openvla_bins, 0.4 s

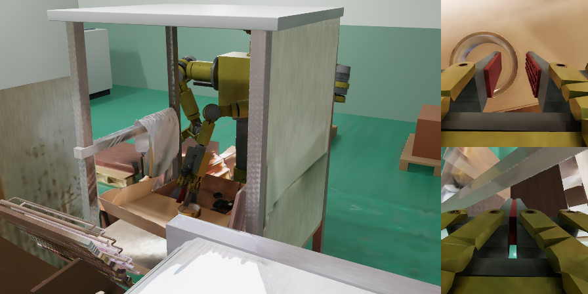R -269 315 2158, 30 69 -66, -28 -60 -75, 0. L -139 199 1617, -32 95 0, -72 -24 66, 29. Camera 863, 0 -94 -34

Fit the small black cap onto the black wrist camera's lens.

190 87 127 126 170 43 0 150 100 167 148 137 113 201
